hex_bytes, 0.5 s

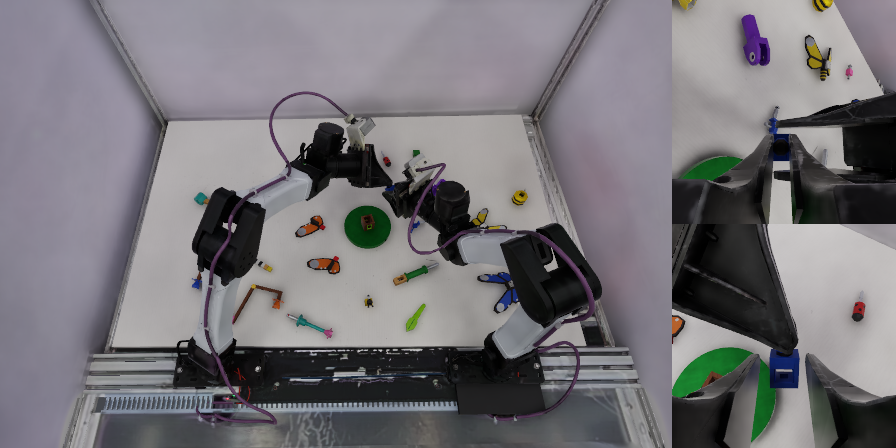R 112 842 551, -61 18 77, 78 -1 63, 36. L 97 830 573, 88 37 28, 47 -66 -59, 11. Camera 968, -3 88 48, 100 3 0

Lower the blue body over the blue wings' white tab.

8087FD806800800800963800800800800800800FFF
